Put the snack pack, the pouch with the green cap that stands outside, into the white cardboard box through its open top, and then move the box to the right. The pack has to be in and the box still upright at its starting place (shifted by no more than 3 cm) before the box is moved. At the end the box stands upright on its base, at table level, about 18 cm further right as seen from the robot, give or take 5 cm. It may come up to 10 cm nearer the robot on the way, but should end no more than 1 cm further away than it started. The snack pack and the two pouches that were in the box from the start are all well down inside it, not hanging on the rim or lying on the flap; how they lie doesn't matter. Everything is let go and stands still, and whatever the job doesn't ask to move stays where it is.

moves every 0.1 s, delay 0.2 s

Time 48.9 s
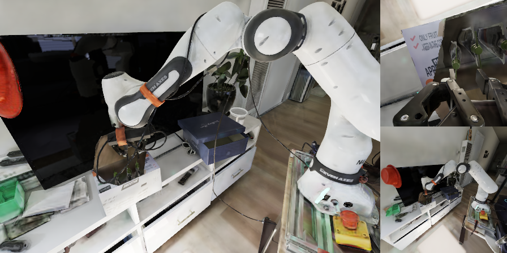C532 R443630388499600501406500467037e547510371

R499504480498527500500
R497504480498528500500
R495503480498528500500
R494502479498528501500
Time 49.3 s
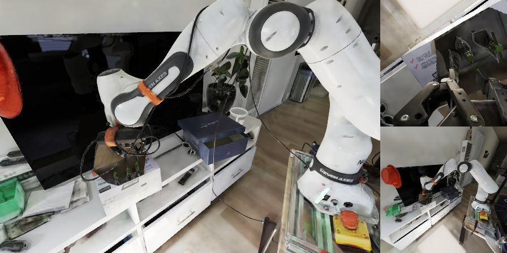C532 R444628382501600502400501491037e548507367

R493502479498528501500
R493502478499528501500
R493502478499528501500
R493502478498528501500
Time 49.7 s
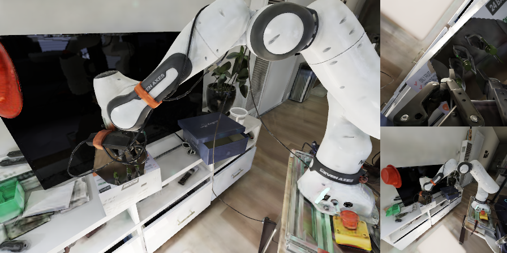C532 R444628378501600501401500516037e547507364

R493502478498528501500
R493502479498528501500
R493503479498528501500
R493504480498528501500
